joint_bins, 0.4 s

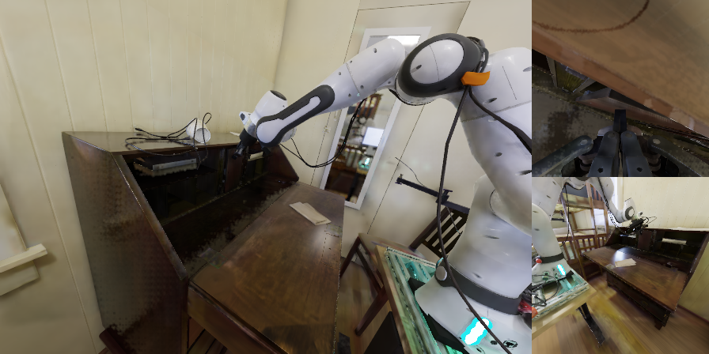R joints -11 33 -3 -94 -9 164 -30, 806 -188 194, 56 -19 -81, 31 -85 42, 0. Camera 391 488 385, 32 -89 -32, -91 -38 17

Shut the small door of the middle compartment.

128 130 128 131 128 127 128 0
